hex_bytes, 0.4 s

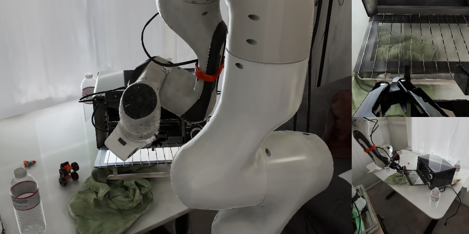R -94 619 921, -7 75 65, 99 1 10, 62. Camera 767, 0 49 87, 100 0 0

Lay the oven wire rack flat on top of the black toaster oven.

8008008008008008004AA
